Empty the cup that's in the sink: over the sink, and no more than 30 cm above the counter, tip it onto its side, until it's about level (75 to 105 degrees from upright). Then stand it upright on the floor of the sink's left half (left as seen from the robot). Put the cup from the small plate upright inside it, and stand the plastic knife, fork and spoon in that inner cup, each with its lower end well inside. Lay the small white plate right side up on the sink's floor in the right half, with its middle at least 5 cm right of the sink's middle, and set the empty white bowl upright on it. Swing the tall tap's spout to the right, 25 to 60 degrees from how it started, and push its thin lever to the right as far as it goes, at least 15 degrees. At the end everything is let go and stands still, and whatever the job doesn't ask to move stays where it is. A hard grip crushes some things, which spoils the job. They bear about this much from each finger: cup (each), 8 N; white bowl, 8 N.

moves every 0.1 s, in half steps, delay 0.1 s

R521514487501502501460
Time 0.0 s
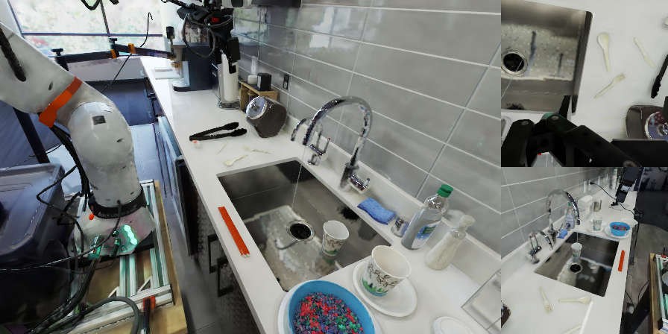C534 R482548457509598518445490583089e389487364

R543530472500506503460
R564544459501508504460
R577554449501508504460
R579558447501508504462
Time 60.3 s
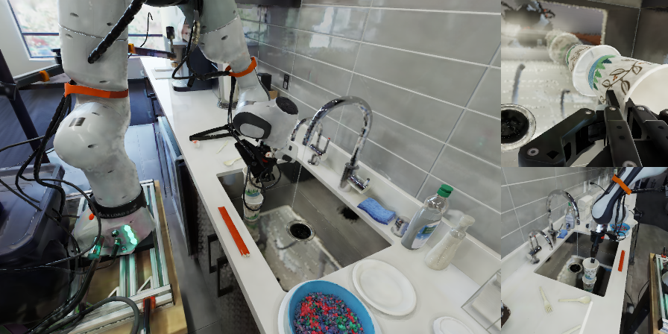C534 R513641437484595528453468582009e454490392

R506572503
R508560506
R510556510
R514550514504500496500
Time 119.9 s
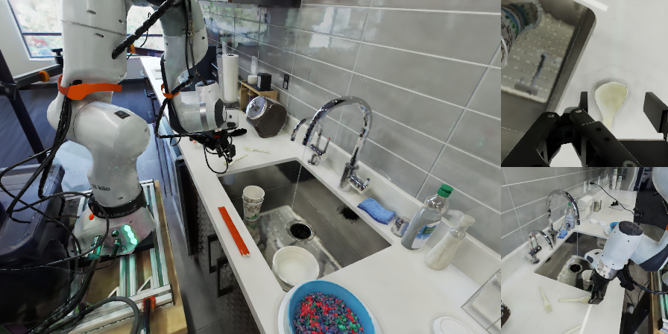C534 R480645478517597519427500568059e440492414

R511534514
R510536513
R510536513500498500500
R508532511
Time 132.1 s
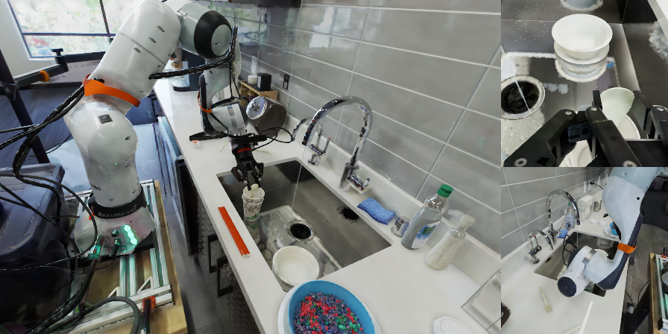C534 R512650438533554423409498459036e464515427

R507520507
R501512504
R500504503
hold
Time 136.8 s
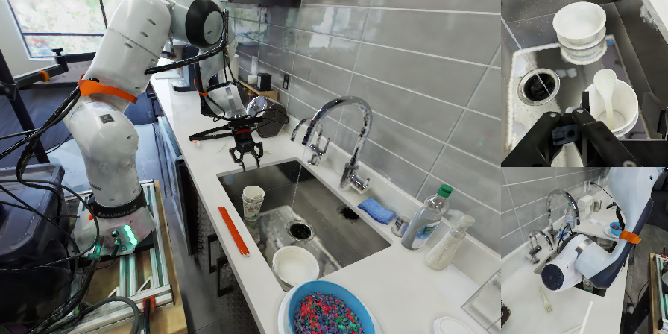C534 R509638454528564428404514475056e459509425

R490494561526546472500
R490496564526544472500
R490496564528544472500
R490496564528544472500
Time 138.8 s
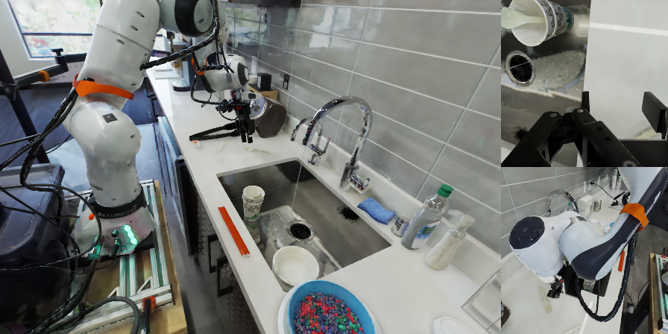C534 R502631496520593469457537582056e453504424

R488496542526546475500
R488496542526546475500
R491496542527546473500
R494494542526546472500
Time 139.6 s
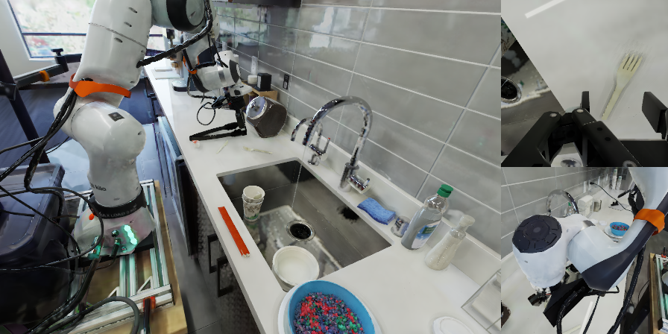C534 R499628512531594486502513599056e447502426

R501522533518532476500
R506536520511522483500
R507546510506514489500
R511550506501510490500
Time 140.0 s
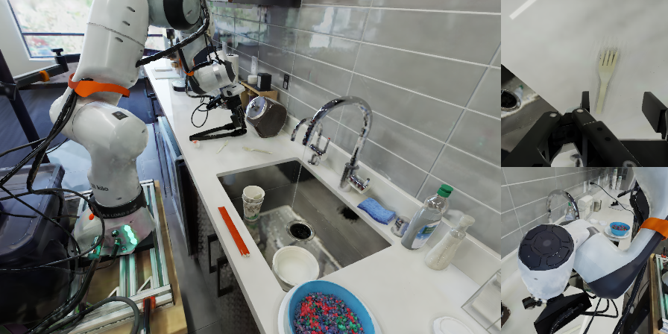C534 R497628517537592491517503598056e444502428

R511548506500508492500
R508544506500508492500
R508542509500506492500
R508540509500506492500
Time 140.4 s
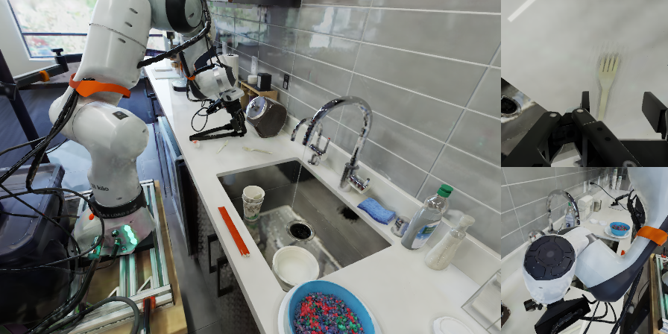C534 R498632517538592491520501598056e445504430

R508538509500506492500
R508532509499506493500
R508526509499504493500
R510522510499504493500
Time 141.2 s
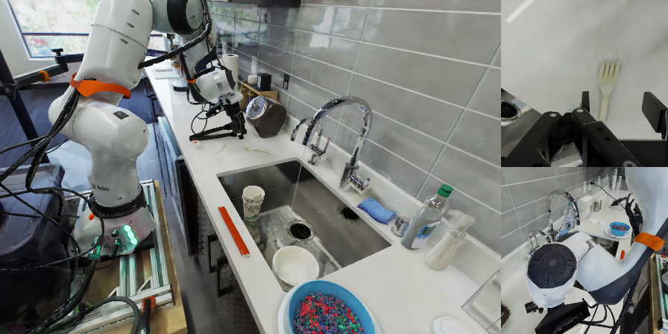C534 R498635517539592491522500598056e445506431

R507514507
R506506506
R506500500
R503496497
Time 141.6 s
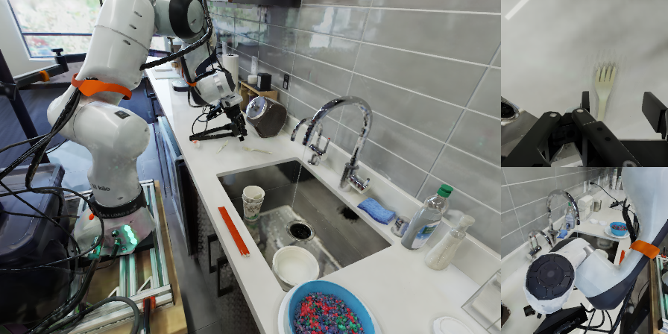C534 R498638519540591491523500597056e445508434

R500494494
R497494494
R497496494
R496496496
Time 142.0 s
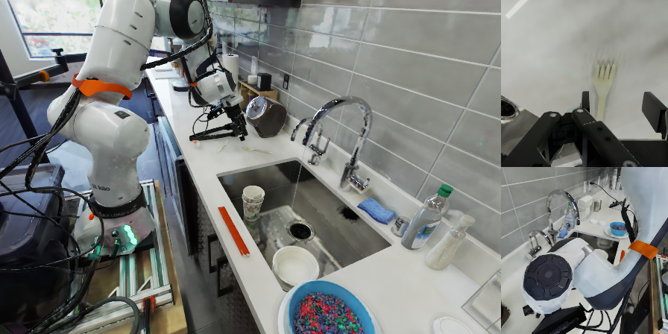C534 R499638519541591490523500597056e445508434

R496496496
R497496497
R497496497
R497496497
R497496497
R497496497
R497498497
R496500496
R496500496
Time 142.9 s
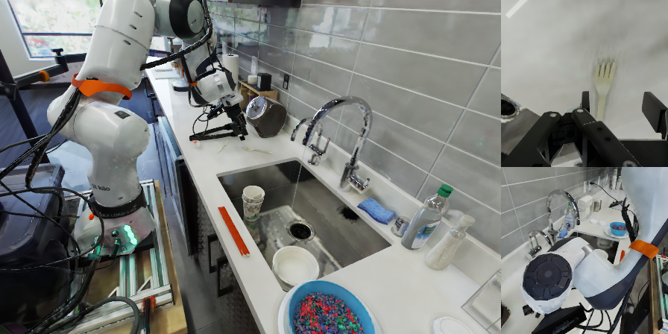C534 R499637519541591490523500597056e445508434

R496502496
R497502497
hold
hold
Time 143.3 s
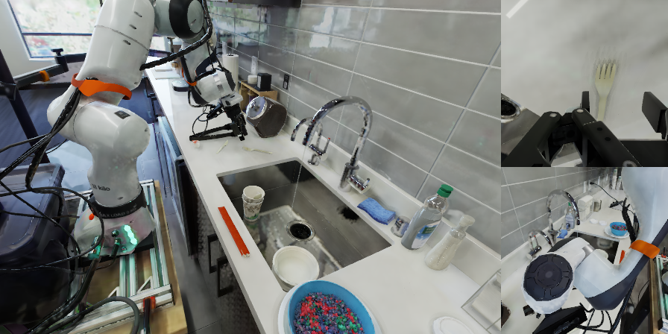C534 R499638519541591490523500597056e445508434

hold
hold
R510518496500500500489
R518536493500498500489
R521538493500498500492
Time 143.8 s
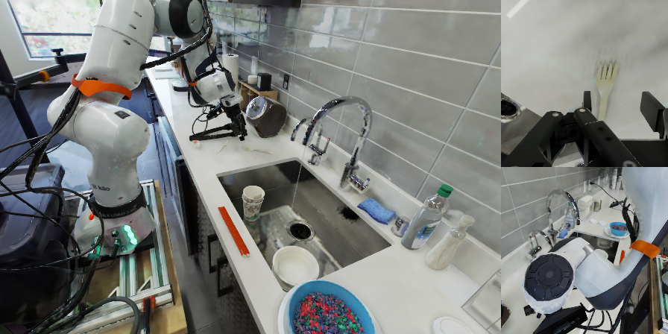C534 R499638518541591490523501597049e445508434

R528546497
R530550504
R530550507
R528548509504496499500
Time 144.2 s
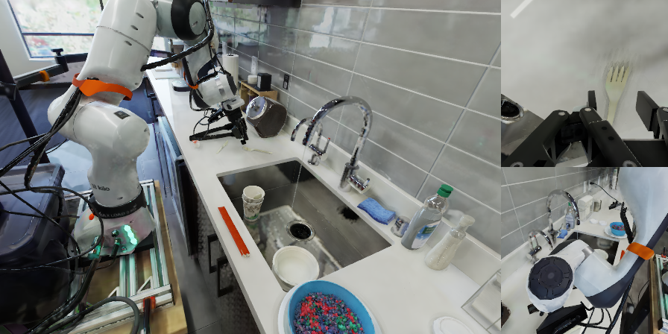C534 R500642515540591488523502597045e446509434

R527540513504496499500
R524536516504496499500
R523534517506498497500
R521532518506498497500
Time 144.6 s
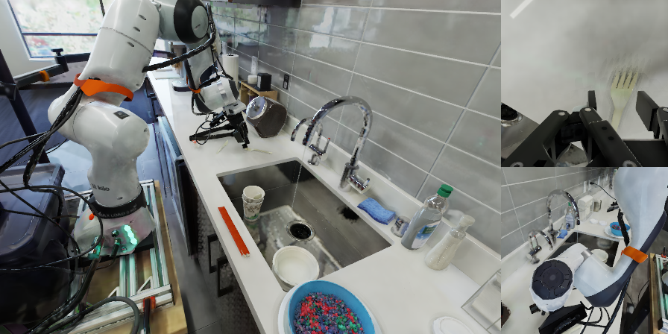C534 R502646514540591489523502597045e448511435

R520530520
R518528518
R517526520
R518526521
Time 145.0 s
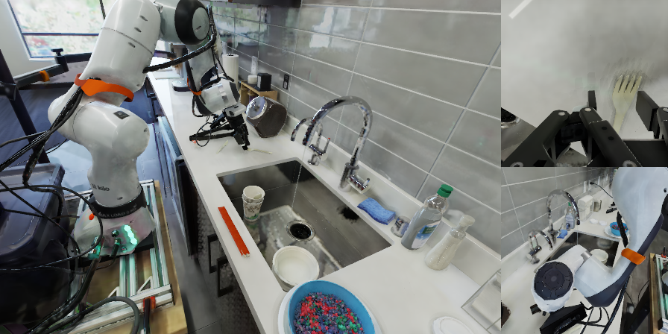C534 R502648514540591489522502598045e448512436

R518522521
R518520521
R518518521
R518518521
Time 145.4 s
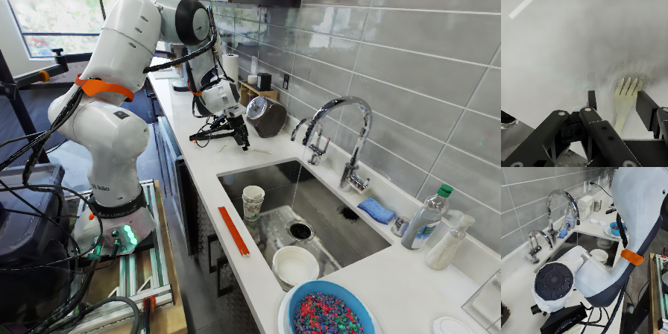C534 R502649514540591489522502598045e448512436

R517518523
R515516518
R510512516
R504506510
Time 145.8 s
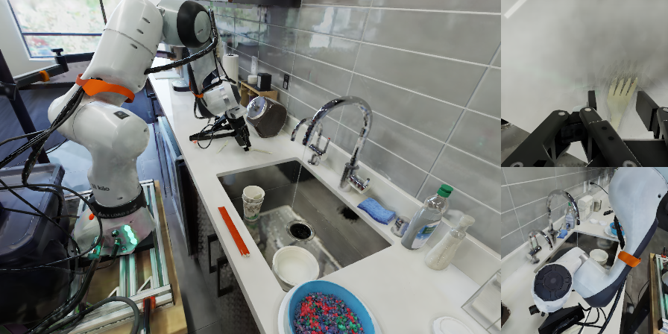C534 R504650515540591491522500598045e449514437

R500500506
R499496501
R497494497
R499496496
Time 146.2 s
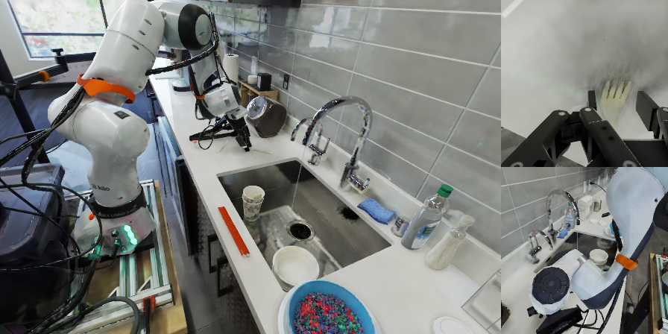C534 R505651517541591491522499598045e449515438

R500496494
R500496494
R497496494
R497496494
R497496494
R497496494
R497496494
R497496494
R497496494
R497498494
R497498494
R497500497
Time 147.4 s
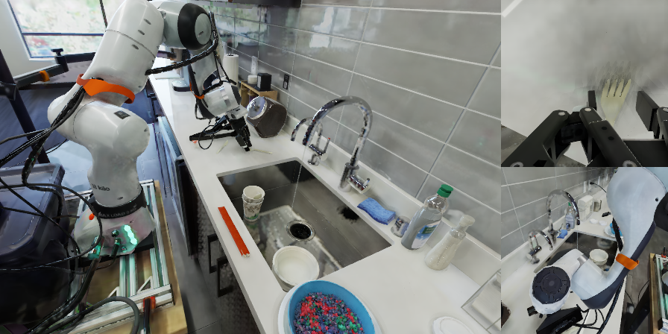C534 R505651517541591491522499598045e449515438

hold
hold
hold
R500500500499500501460
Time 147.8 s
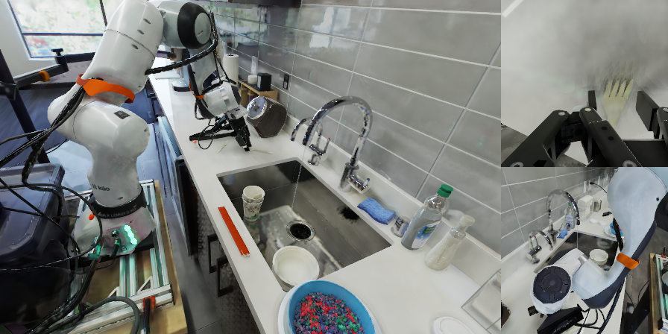C534 R505651516541591491522500598045e449515438

R500500500500500500460
R500500500500500500460
R500500500500500500468
R500500500500500500477
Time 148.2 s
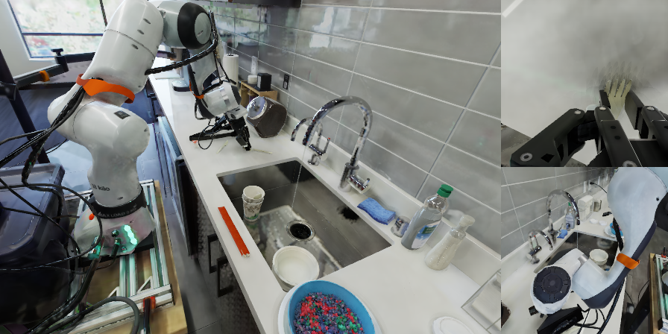C534 R505651516541591491522500598023e449515438

R500500500500500500478
R500500500500500500478
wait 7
R500498500
R503472500500500506490
R507446499501500510490
R516426496503500520490
R523416492506498531490
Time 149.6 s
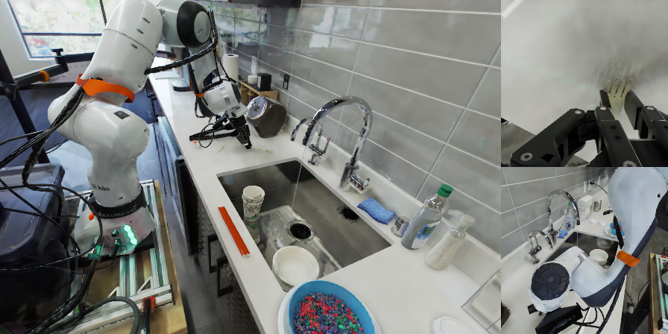C534 R505647517540591492522499597022e449513436

R517438489504498527490
R509464489503498520490
R496492493500496511490
R483508497499496510490
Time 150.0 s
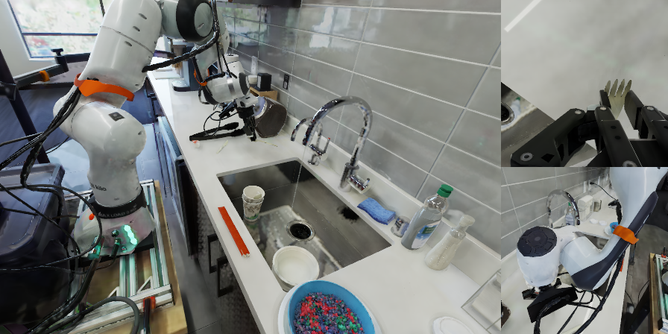C534 R510637516532595494523499597022e452508430

R483510500497498508490
R487508501499498507490
R497504503
R503502503
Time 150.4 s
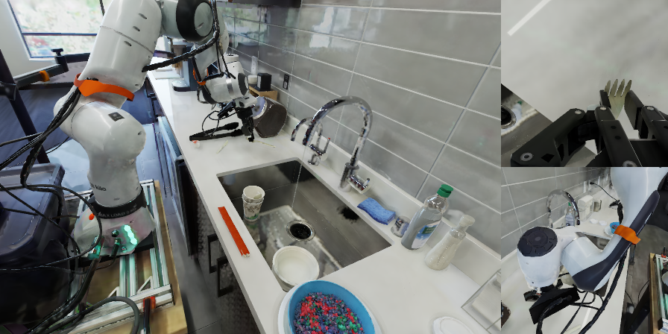C534 R507638515530595493522500598022e452508430

R504502501
R506502503
R503502503
R501502504
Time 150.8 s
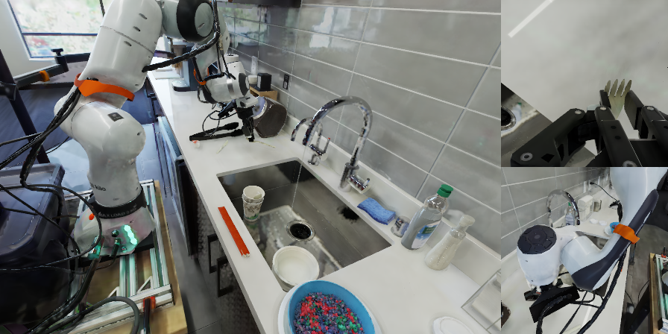C534 R508638515528596493521500598022e452508430

R500502506
R501502504
R501502504
R503502503
R503502503
R503502503
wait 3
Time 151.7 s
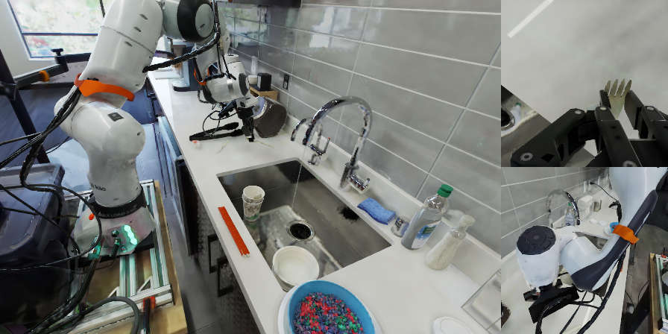C534 R508638516528596493521500598022e453508430

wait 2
R506492494496492504490
R510486487491484508490
R518476479486474517490
R524468470482466521490
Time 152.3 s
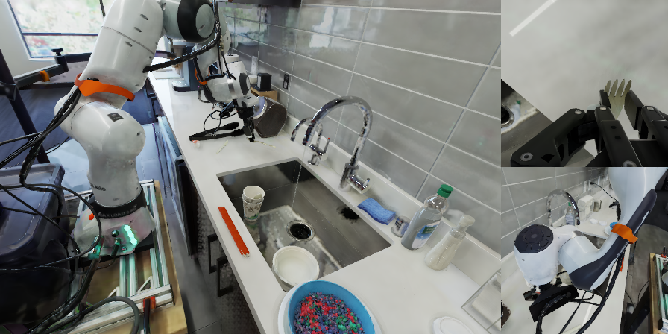C534 R508638515527596492517503598022e453508429

R528462466479460524490
R528460466479456524490
R526460466479456527490
R523462466479456527490
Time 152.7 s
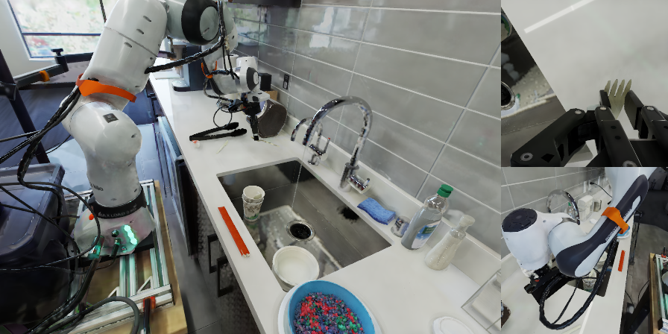C534 R513633509518597485498515599022e457508427

R519468462479456527490
R517474460479456527490
R512482455479456527490
R509488449479456527490
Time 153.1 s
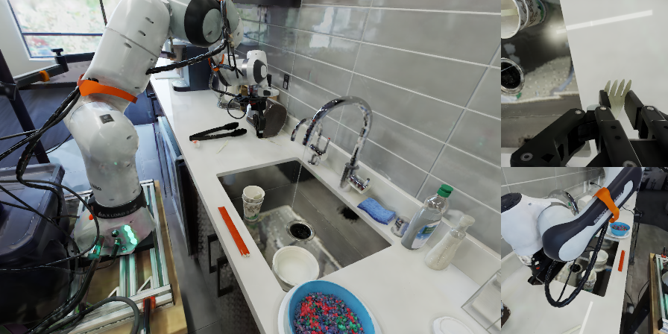C534 R516627502510597476474525593022e459508424

R503492441479456527490
R502496434479456527490
R499498428479456527490
R498498424477456525490
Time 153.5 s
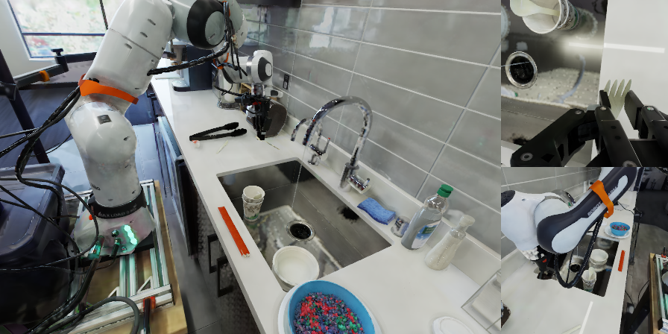C534 R517626493503594466450531581022e461509423

R496496422477456525490
R498496418477456523490
R498498415477454523490
R500498409477454520490
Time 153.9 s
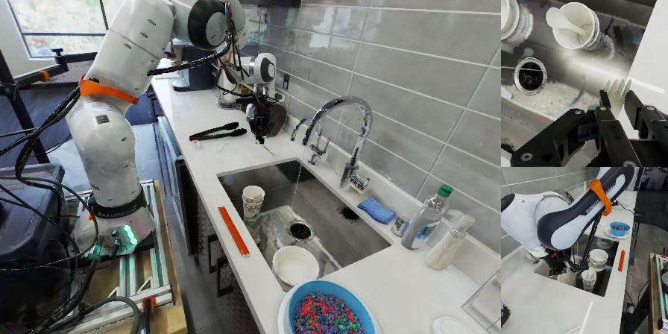C534 R516625482497590456430530565022e463509422

R500496407477452520490
R500494404476452518490
R500490401476452518490
R500486401476452518490
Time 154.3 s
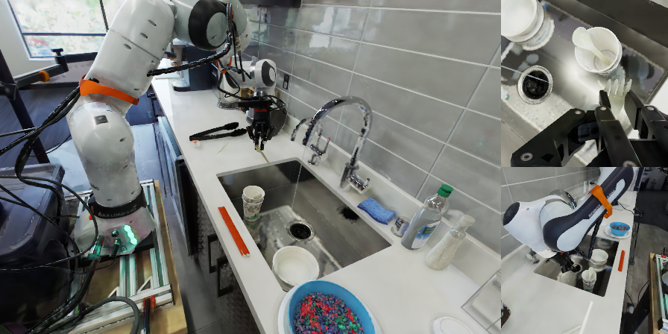C534 R515626471496584445414525545022e463509421

R500482401476452518490
R500480401477452517490
R499480400477450517490
R499480400479450518490
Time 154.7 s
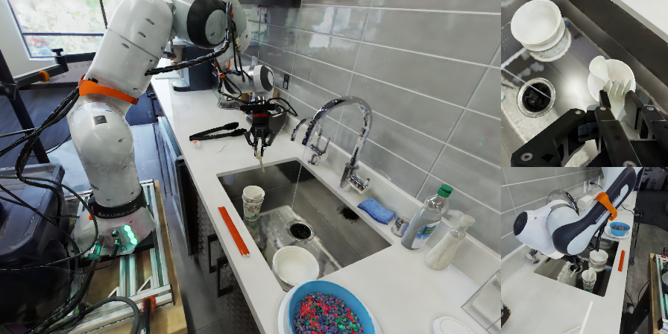C534 R515626460498577437405519526022e463508420

R499480400477450520490
R499478400477450520490
R499492405479452515490
R499506414480454514490
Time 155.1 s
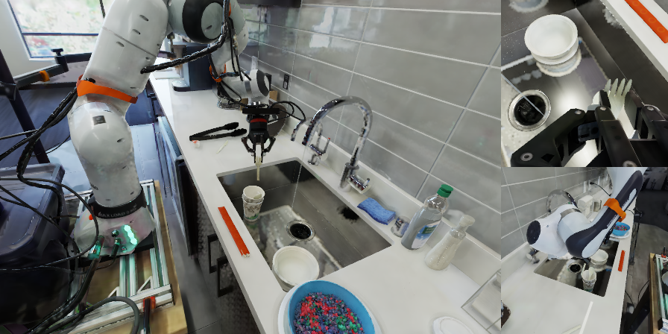C534 R514626447504569428400506500022e462505417

R500536441489466508490
R502562467494478503490
R506562489500486500490
R510576501503490497490
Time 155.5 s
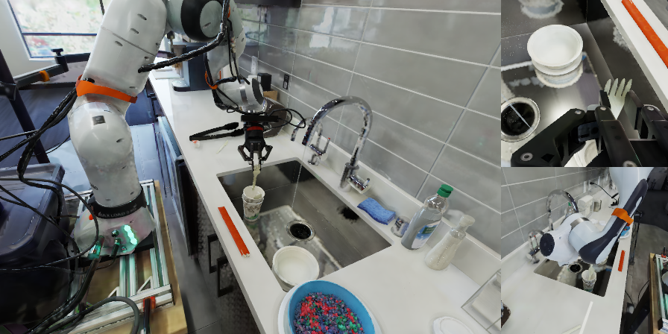C534 R512630439509564423401498486022e462505417

R514582509503492494490
R517572511503494492490
R520568514503496492490
R521560516503496489490
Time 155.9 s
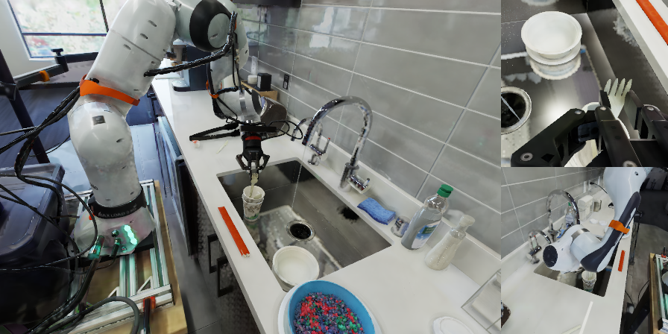C534 R511640439509564423401495484022e466510419

R523554517503496489490
R521546516503496489490
R520540514503496489490
R520534514504496487490
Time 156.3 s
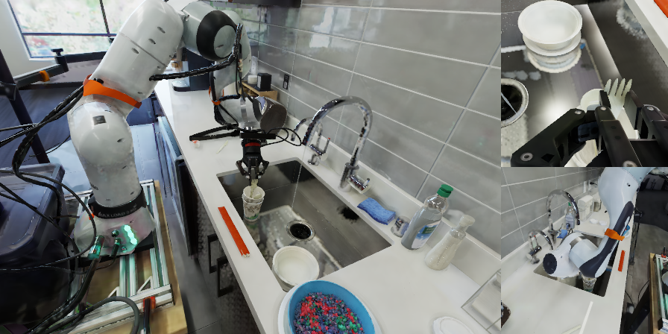C534 R511647440509563423401495484022e468515422

R520524511504496487490
R521522510504496487490
R521522510503496489490
R521524510503496489490
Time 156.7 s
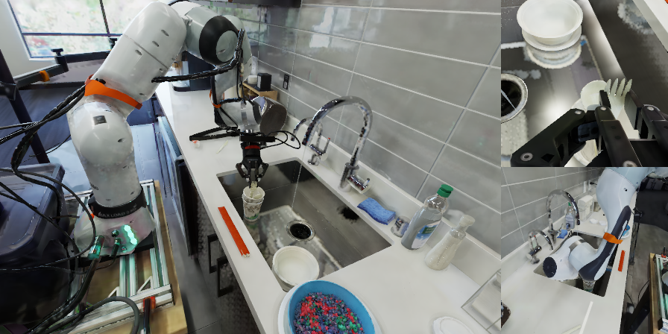C534 R511650441509564423401495484022e470517423

R518528510503496489490
R518524510503496489490
R518518507503496489490
R520512509503496489490
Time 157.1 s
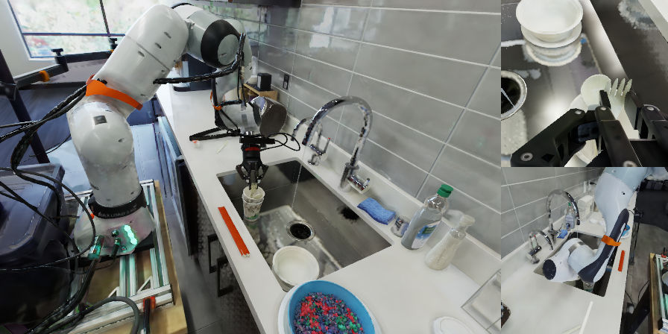C534 R511652441509564423401495484022e470519424

R521508507504496487490
R520506506504496487490
R520506506504496487490
R514504503503496492490
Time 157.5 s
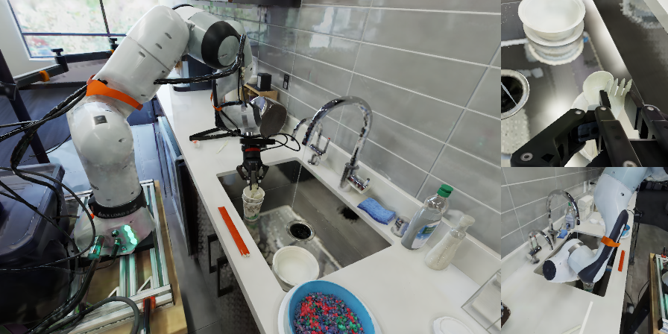C534 R512653442511564424401497484022e470519425

R507502501501498493490
hold
R499500496
R497500494
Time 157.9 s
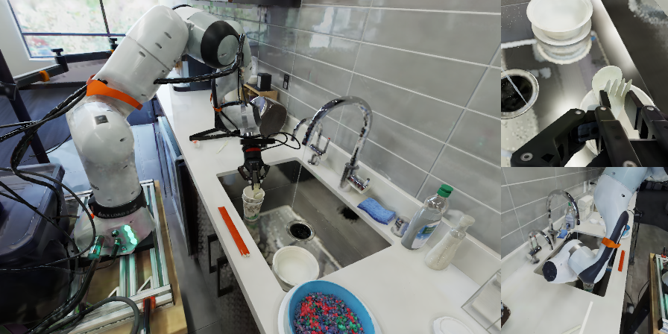C534 R514654442514564424402501483022e470519425

R497500494
R499498496
hold
hold
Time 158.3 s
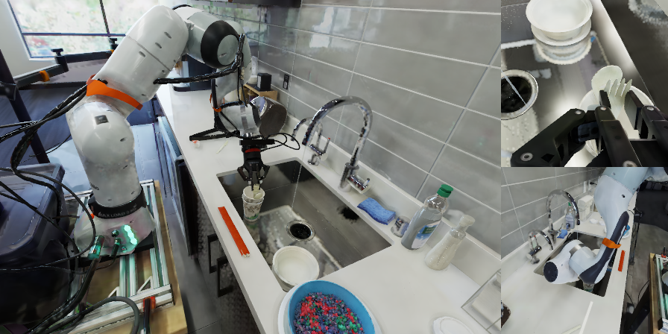C534 R514654442514564424402501483022e470519425

hold
hold
hold
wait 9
R499502501500500503520
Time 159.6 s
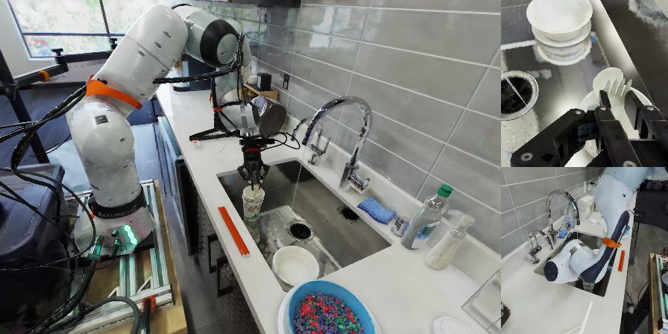C534 R514654442514564424402501482022e470519425

R499502501500500503520
R499502501500500503520
R497502503500500503512
hold
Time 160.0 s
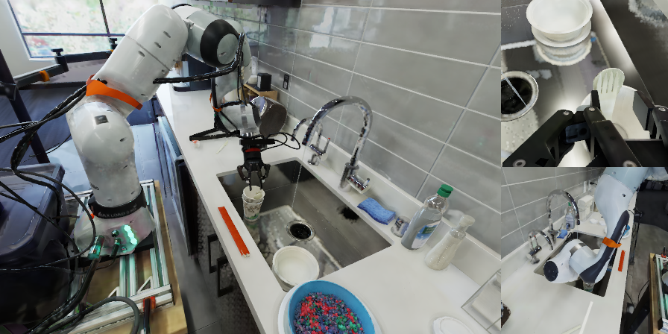C534 R514654442514564424402501483041e470519425

hold
hold
hold
hold
hold
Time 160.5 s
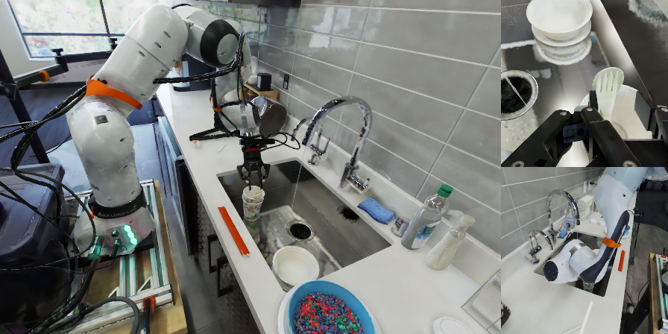C534 R514654442514564424402501482043e470519425

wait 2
R497476514
R494450528
R486414542504502499500
R480384551507504499500
